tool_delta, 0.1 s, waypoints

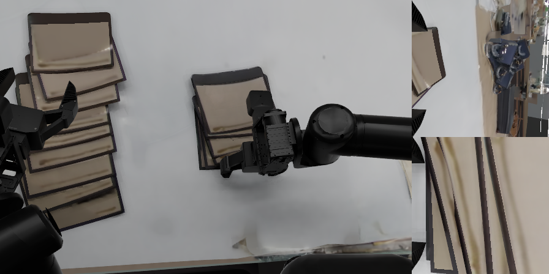R 264 867 188, 3 99 -10, 100 -3 7, 94. L -161 667 311, 18 29 94, 98 -3 -18, 94. Camera 863, 18 94 30, 98 -19 0

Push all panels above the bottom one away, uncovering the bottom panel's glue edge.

R505500500500500500501
